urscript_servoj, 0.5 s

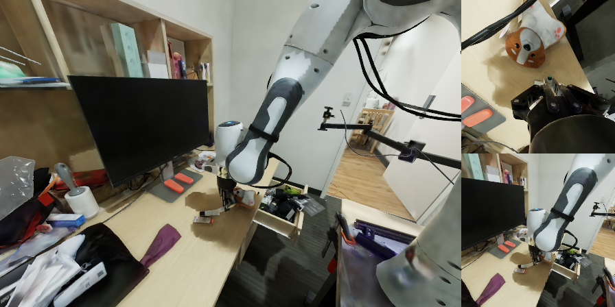R joints -9 30 9 -131 -13 161 -49, 520 17 56, 0 0 -100, -87 48 0, 15. Camera 268 378 520, 49 -74 -45, -82 -57 4
servoj([-0.1559, 0.5158, 0.1589, -2.2843, -0.2291, 2.8056, -0.8470])
rq_move(210)

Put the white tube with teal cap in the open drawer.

servoj([-0.1587, 0.5079, 0.1624, -2.2901, -0.2171, 2.8019, -0.8649])
rq_move(254)
